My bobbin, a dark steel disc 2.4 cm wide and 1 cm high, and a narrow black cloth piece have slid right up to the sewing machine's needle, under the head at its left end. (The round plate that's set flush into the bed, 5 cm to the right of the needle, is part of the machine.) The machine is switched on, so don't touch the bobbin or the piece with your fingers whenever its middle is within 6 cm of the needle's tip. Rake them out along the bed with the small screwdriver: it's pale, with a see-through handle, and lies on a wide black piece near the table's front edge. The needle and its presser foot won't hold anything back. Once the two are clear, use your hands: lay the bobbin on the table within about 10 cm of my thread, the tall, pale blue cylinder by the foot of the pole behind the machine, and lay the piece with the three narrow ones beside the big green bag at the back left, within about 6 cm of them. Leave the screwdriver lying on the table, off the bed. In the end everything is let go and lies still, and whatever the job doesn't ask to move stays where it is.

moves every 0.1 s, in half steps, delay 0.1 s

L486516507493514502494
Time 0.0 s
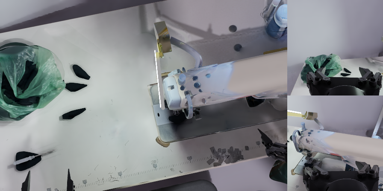C572 R582777322462559571590504544090e629708182 L451777296493524597600501508089e457724140

L472532512486526507494
L457538514485530513490
L459538515485532511493
L455540516485530511490
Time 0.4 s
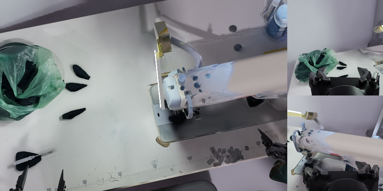C572 R582777322462559571590504544090e629708182 L446784298512535593599504486079e441726145

L455540516485530511493
L457540514485530511490
L455540516483530510493
L455542514483530510490
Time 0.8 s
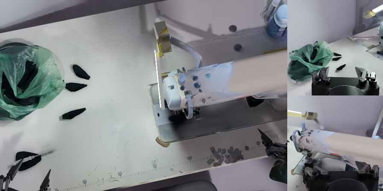C572 R582777322462559571590504544090e629708182 L439793300530546583592507463068e421727155

L453540515485530511493
L455542514483530510490
L457544514483530510493
L457544514484530508490
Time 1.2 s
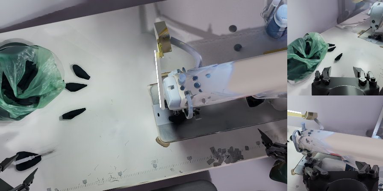C572 R582777322462559571590504544090e629708182 L431800303544558569581508441057e403724170

L458544512484530508493
L460542513483530510490
L462542511483530510493
L464542514485530511490
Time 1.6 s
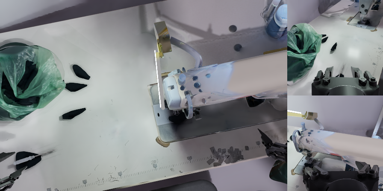C572 R582777322462559571590504544090e629708182 L424808304554568550564505424046e392722188

L466542514485530511493
L473542516489526510489
L479540518494520509492
L485536513496518507495
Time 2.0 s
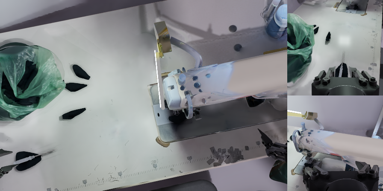C572 R582777322462559571590504544090e629708182 L418818307557576532546503411034e390729202

L490524508497512503500
L492520506497508503493
L495520503497510505493
L499518504497510503495
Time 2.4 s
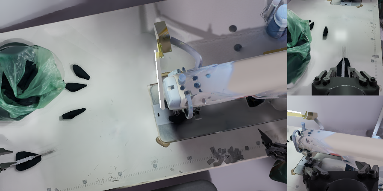C572 R582777322462559571590504544090e629708182 L417822308557578526539502408027e391733208

L499516504499508504500
L497516503499508504500e495498519
L498516501497508503500e494496523
L493516502497508503500
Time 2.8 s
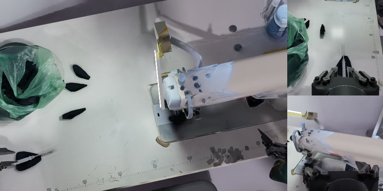C572 R582777322462559571590504544090e629708182 L416824309556579522534502406027e392734212

L496510501498506501500
L500504500
hold
hold
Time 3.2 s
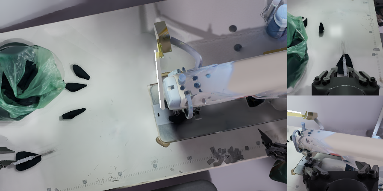C572 R582777322462559571590504544090e629708182 L416826309557580520532502405027e391732215

hold
Le485474504
Le470448511
L495502497e465438516
L499502498e468434521
L496500501e467428525
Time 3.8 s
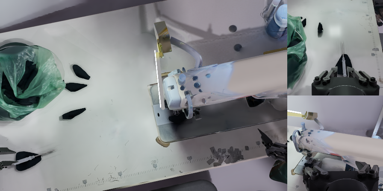C572 R582777322462559571590504544090e629708182 L418827308557580518530500405027e387725217

L486492505e468420529
L484492506504494501500e469414534
L485494504502494500500e469404542
L488496499e470392556
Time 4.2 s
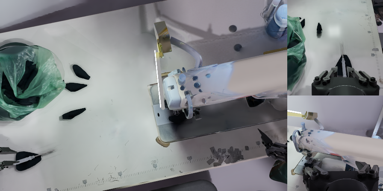C572 R582777322462559571590504544090e629708182 L417826309557580519530502405027e384718221

L488498497e473380570
L483498494e474366580
L477498492500494502500e478354591
L469498490500492502500e483342605
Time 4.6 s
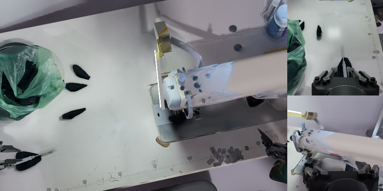C572 R582777322462559571590504544090e629708182 L420826310558579518528502404027e382714226

L464498489499490504500e488330618
L458498488499490504500e492332617
L450496486499488506500e492340607
L442496484499486506500e495348598
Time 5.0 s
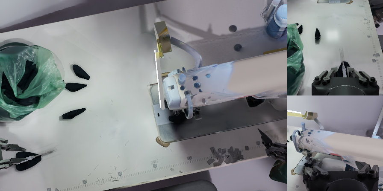C572 R582777322462559571590504544090e629708182 L424827311560578517526501403027e382710231

L434494484498486508500e495356587
L428494483498484508500e496364577
L422494483500482510500e496372567
L418492482500482510500e496382557
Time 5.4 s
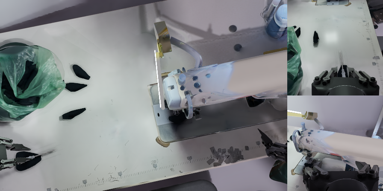C572 R582777322462559571590504544090e629708182 L426827311561578516524501403027e381704236

L416492482500482510500e497392547
L415492484500482510500e497402536
L417492484500482510500e497414528
L421492485500482508500e497426520
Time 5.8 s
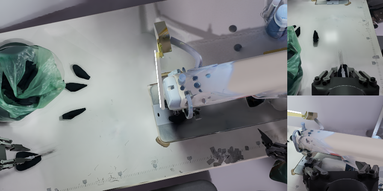C572 R582777322462559571590504544090e629708182 L425827311560578516525501403027e381700239

L427492486500482508500
L435494486501484506500
L451496490499486504500e499460506
L461498491500488502500e501462513
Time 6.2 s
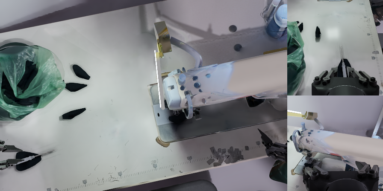C572 R582777322462559571590504544090e629708182 L421826310558579517526501404027e381696241

L454496493501488504500
L451498490501486504500
L454496493501484502500
L470502489498490501500
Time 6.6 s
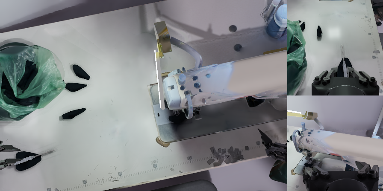C572 R582777322462559571590504544090e629708182 L418825310557580520530503405027e381693242

L482504488
L488504489
L493502494
L497502495
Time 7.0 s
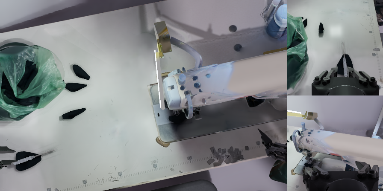C572 R582777322462559571590504544090e629708182 L416826309556580520532502405027e381692242

hold
hold
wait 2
L502504499
L505510497
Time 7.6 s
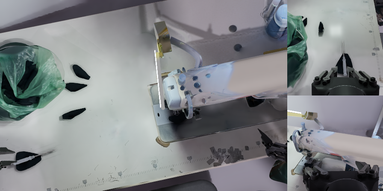C572 R582777322462559571590504544090e629708182 L416826309556580521532502405027e381692242

L508514494500498500500
L508514494
L508514492
L508514494
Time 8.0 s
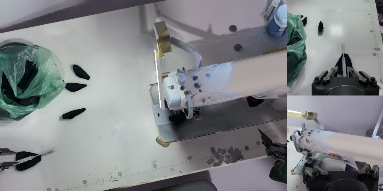C572 R582777322462559571590504544090e629708182 L417828308556580522533502406027e381693242

L510514494500498500500
L508514494
L506514493
L503516497
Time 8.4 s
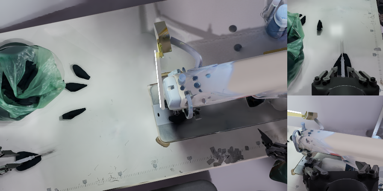C572 R582777322462559571590504544090e629708182 L419831307556580522534502406027e381694243

L500516500
L498516500
L498516500
L498516500
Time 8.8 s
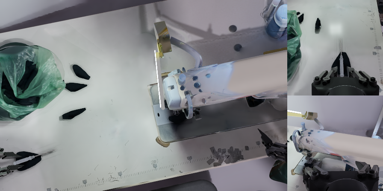C572 R582777322462559571590504544090e629708182 L419833307556580522534502406027e382695244

L500500500
L500500500500500500500
hold
hold
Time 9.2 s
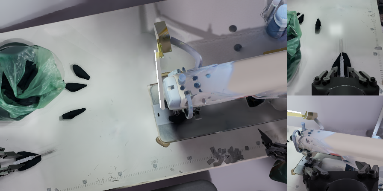C572 R582777322462559571590504544090e629708182 L419833307556579522534503406027e382695244

hold
L498500500
L498500500500500500473
L500500500500500500473
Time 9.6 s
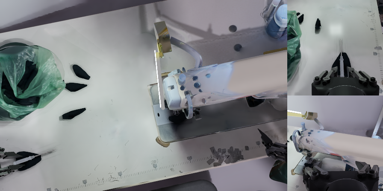C572 R582777322462559571590504544090e629708182 L419833307556579522534503406016e382695244

L500500500500500500484
L500498500500500500491
L500498500500500500491
L500500500500500500491
L505480503
L509460504
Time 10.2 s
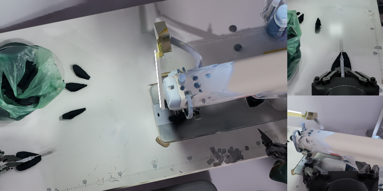C572 R582777322462559571590504544090e629708182 L419833307556580522534502406009e382695244

L509468504
L506490501
hold
hold
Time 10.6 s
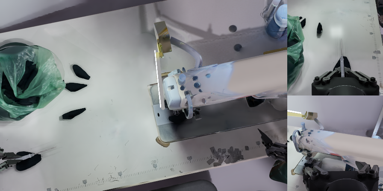C572 R582777322462559571590504544090e629708182 L420829308556580523534503406009e381693242

hold
L530498505
L559496512500498502491
L578492517500498502491
L580490519500498500491
L577488521500498500491
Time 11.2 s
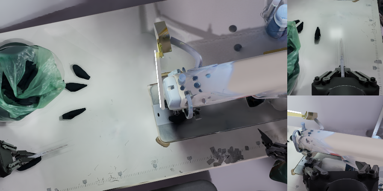C572 R582777322462559571590504544090e629708182 L432828311554581523536502407009e382692245

L575490520500498502491
L575490520500498502491
L578492519
L576492518500498500491
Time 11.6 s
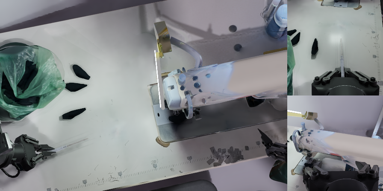C572 R582777322462559571590504544090e629708182 L446827315552582524538502408009e384693251

L574496518498496501491
L576498516
L576498518500498500491
L574500516500498502491
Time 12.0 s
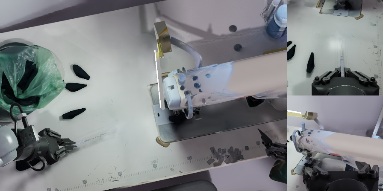C572 R582777322462559571590504544090e629708182 L460827318550583524541502409009e388694258

L574502516500498502491
L574502516500498500491
L572504516500496502491
L574504518
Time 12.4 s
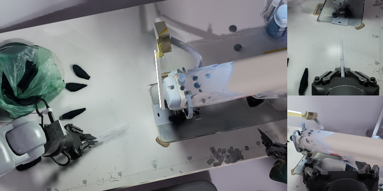C572 R582777322462559571590504544090e629708182 L474828322547584525543502410009e393698266

L570504515500498500491
L543504510
L531504510
L530504513500498502491
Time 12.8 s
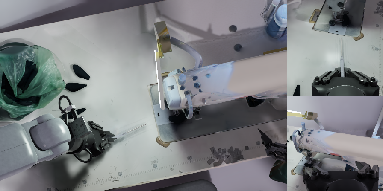C572 R582777322462559571590504544090e629708182 L484829324547585525544502410009e398701273

L532502512
L526500511
L518502509500498500491
L517500508
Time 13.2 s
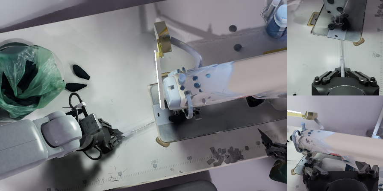C572 R582777322462559571590504544090e629708182 L490830325547585525545501411009e401703276

L515500508
L515500508501498502491
L515502508
L516500504
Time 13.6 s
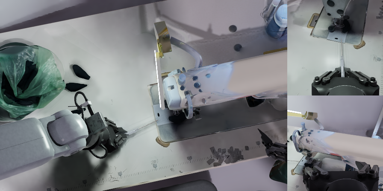C572 R582777322462559571590504544090e629708182 L493830326546585525545502411009e402704277

L507500504
L501500504
hold
hold
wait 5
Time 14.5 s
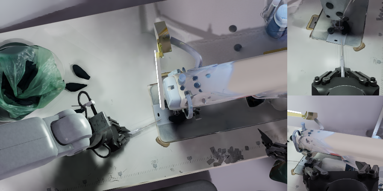C572 R582777322462559571590504544090e629708182 L494830327546585526546502411009e404705279

L517506506500492500491
L532512512500486500491
L544514513499494498491
L542512521
L541508526
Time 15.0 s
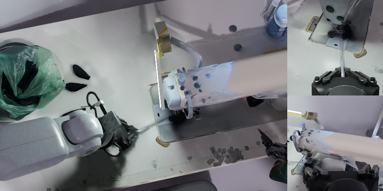C572 R582777322462559571590504544090e629708182 L503833330545585528550502414009e409709282

L541506524
L538504522502496500491e538500530
L534504521e535498527
L525504500500490502491
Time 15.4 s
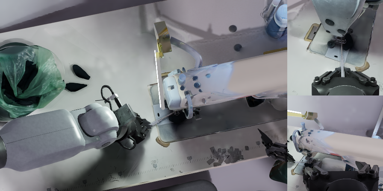C572 R582777322462559571590504544090e629708182 L510833334544585529552502414009e414711286

L517504490498480501491
L527500474498478500491
L527500474498478501491e512516503
L529498472498480500491e517512508
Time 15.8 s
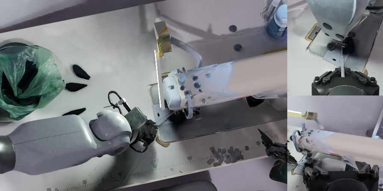C572 R582777322462559571590504544090e629708182 L514834332537586535566502425009e417715287

L527500474500482500491
L531502473498480501491
L545500474496478499491
L552500473496480499491
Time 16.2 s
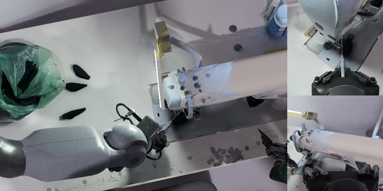C572 R582777322462559571590504544090e629708182 L520833329530586541577503436009e422720287

L549500477498480500491e541532508
L550498479498478500491e544534507
L548500481498478500491
L549500485498482500491
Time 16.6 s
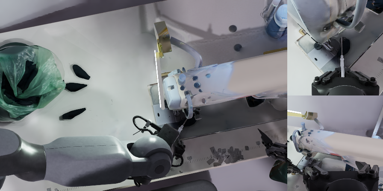C572 R582777322462559571590504544090e629708182 L531833324522587544587503451009e432728288

L546500490498484501491
L547500493498484500491
L547500493498486500491e545546486
L538502495498488501491e537544482
